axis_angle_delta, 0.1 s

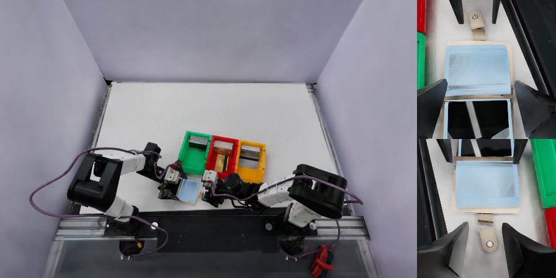R 126 23 37, 23 85 -48, 96 -27 -2, 43. L 148 123 40, -25 -85 -45, -96 28 1, 89. Camera -169 17 957, 52 -1 -86, 0 -100 1

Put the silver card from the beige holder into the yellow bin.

right position: 0.5 1.1 2.3; rotation: 0.88 -0.46 0.09 5.5; gripper: 4.4
left position: 0.3 0.2 0.1; rotation: -0.42 -0.17 0.89 0.9; gripper: 9.0
